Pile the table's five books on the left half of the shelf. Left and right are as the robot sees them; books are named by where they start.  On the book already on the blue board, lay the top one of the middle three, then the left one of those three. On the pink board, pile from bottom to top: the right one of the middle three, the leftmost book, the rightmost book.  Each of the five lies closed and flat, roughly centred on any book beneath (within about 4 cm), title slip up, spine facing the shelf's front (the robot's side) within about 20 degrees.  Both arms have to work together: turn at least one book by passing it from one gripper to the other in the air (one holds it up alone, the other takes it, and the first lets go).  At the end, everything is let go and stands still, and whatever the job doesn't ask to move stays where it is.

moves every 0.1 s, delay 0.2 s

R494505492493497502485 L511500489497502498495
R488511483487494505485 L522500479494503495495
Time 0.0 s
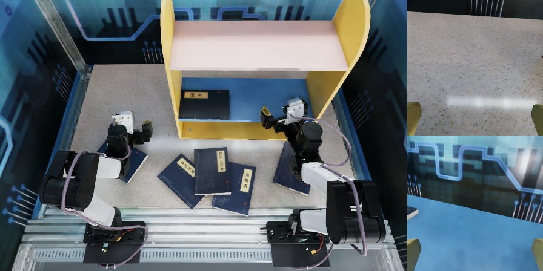C560 R567685395474505596596498527093 L429719397504536593600500496093

R489509482487495505491 L522500478494503495500
R485511478485493507483 L524501474492503494495
R480520476480491508484 L522507471489501494495
R481520480482491507492 L518510473489501495500
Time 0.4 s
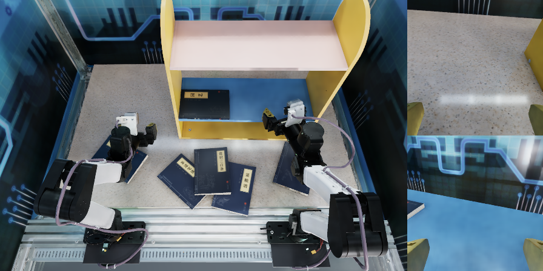C560 R566686392472512595596503528074 L436717393510537592600496491088

R480519477481490507484 L519509471488501495494
R479518475479490508484 L519511469487500495494
R481511478483491507492 L517511472488500496500
R479507477483490508484 L518510470488500495495
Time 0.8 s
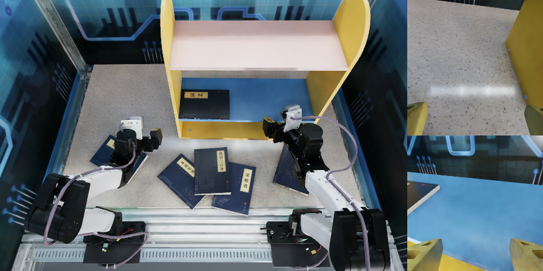C560 R562693386465526590594514532051 L444717386517543589599489487080

R478506477483490508484 L518511469487500495495
R480502480486491507491 L516509473489500496500
R479502478485490508484 L518507472490500496495
R478503476483490509484 L518506471489499496495
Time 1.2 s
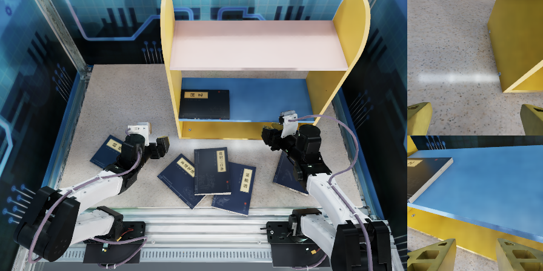C560 R558699379457540581590526534032 L453718377524550583597482483074

R480500479487491508492 L516504476491499497500
R479500476485491508484 L517500476492499497495
R478502474483491508485 L519498476492498497495
R480498479486492507500 L518494480495498497500
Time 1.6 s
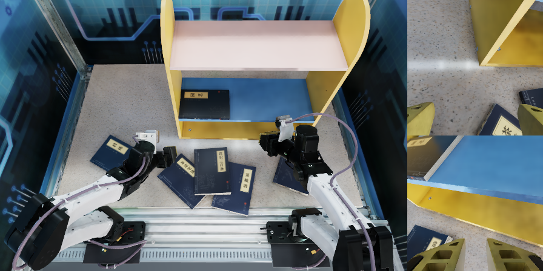C560 R553704373450550571586537535010 L461721368530557577595476481069

R480500477485493507500 L519491481496498498494
R479502474482494506500 L519492479496497499494
R482500478485495506500 L517492483497497499500
R481500476483495505500 L518492481496497499495
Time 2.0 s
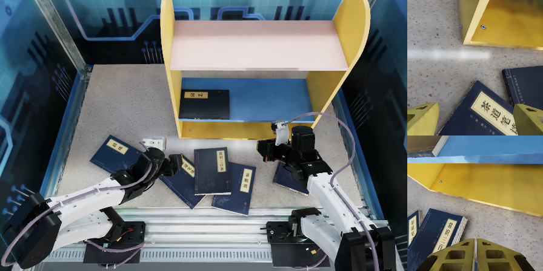C560 R549708367444558559582547532000 L468722360534562571594473479061

R481503474480496505500 L518494480496496500495
R482501478483496504500 L515494483496496501500
R482505476481496504500 L518496481496497501495
R482508474478497504500 L517497480495496501495
